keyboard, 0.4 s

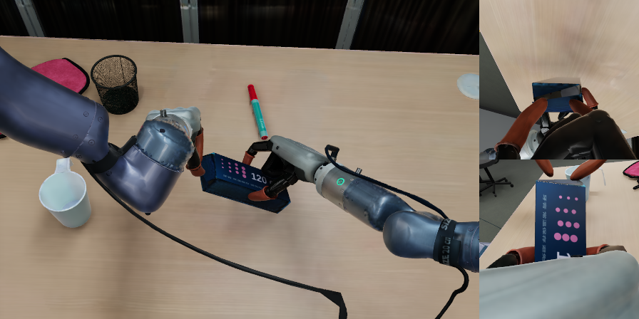R 37 739 423, -87 43 -24, -19 15 97, 52, tips -7 92 124, -17 135 144, -21 86 87, -36 86 75, -51 88 65. L -48 682 419, 57 81 -17, -7 25 97, 22, tips 24 93 113, 46 115 135, 40 78 83, 51 81 67, 66 79 55. Camera 861, 2 84 54, 100 -2 0

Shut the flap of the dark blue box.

R> x3 L> d3 f9 s2 x3
